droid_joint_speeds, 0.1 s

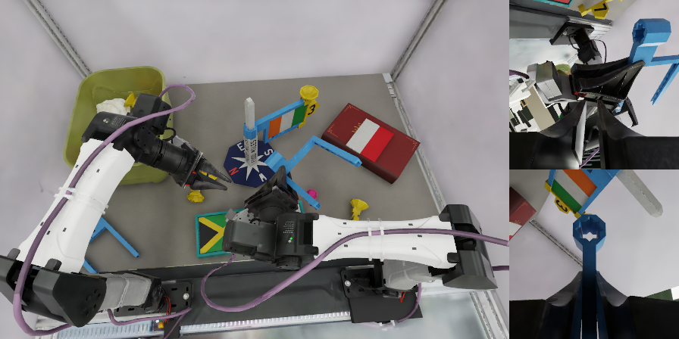R joints 79 91 73 -51 69 -61, 228 -46 265, 94 -6 -35, 31 61 73, 14. L joints -18 85 85 -78 46 -65, 208 89 286, -9 -73 -67, 70 -53 48, 14. Camera -33 32 816, 45 -3 -89, -7 -100 -1

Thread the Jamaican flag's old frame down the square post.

[0.16, 0.06, 0.12, 0.01, -0.07, -0.32, 1.00, -0.19, 0.08, 0.15, 0.07, -0.10, -0.33, 0.85]
